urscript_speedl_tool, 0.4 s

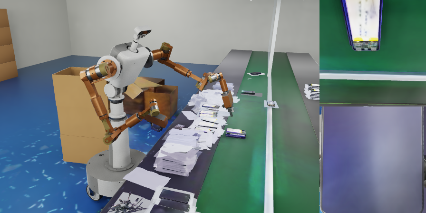R -20 790 1760, 7 83 56, 88 21 -42, 64. L 519 733 1882, 33 94 -12, 32 1 95, 84. Base. Camera 896, 0 34 94, 100 0 0

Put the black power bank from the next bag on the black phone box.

speedl(in_tool([0.308, 0.153, 0.251, -0.37, -0.26, -0.19]), a=5) # right
rq_move(115) # right
speedl(in_tool([0.000, -0.001, 0.000, 0.00, 0.00, 0.00]), a=5) # left
rq_move(0) # left
set_base([0.000, 0.000, -0.006])
